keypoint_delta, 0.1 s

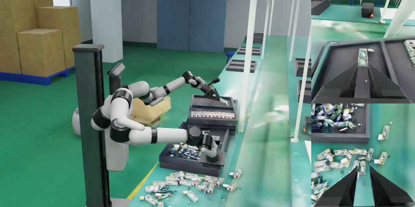R 252 772 1284, 14 87 47, 96 0 -28, 31. L 411 720 2061, 78 59 -21, -25 0 -97, 23. Base. Camera 875, 0 34 94, 100 0 0

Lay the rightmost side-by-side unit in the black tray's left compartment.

R497521496504501497496501499 L496514501503498504501497496
